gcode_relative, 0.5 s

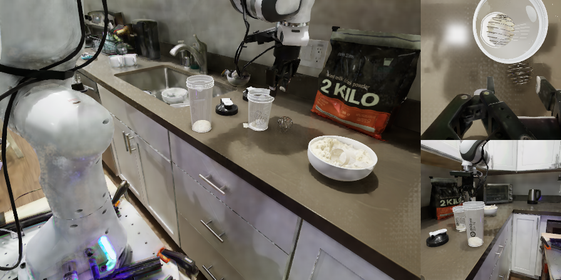R 629 -23 156, 8 13 -99, 100 1 8, 54. Camera -46 -477 432, 56 66 -51, 76 -65 -1

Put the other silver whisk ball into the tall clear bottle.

G91 G1 X17.3 Y-17.3 Z-26.6 A3.7 B-2.4 C1.4 S53.9
